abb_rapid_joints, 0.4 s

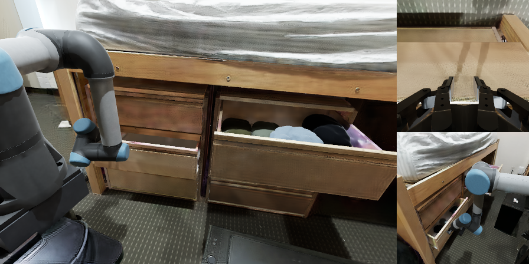R joints -158 -1 92 -215 -95 189, 540 343 -767, 53 12 -84, -21 98 0, 31. Camera -135 -374 -128, 83 28 -49, 34 -94 4
MoveAbsJ [-157.6,-0.7,92.4,-214.7,-95.4,188.5], vmax, fine, tool0;
g_MoveTo 30.6;

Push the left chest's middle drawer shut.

MoveAbsJ [-158.6,0.7,88.3,-214.4,-95.4,187.7], vmax, fine, tool0;
g_MoveTo 30.7;
